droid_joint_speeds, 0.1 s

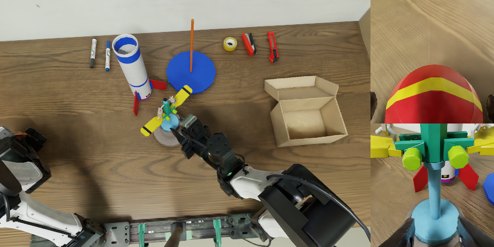R joints 36 90 17 58 -7 -3, 302 -16 127, 71 66 -26, 68 -74 -1, 36. L joints 39 113 32 52 -6 -4, 317 543 29, 59 64 -49, 73 -68 0, 91. Camera 54 -25 835, 34 -2 -94, -7 -100 0

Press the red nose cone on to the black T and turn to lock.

[0.00, 0.00, 0.00, 0.00, 0.00, 0.00, 0.64, 0.00, -0.01, 0.00, -0.01, 0.00, 0.00, 0.05]
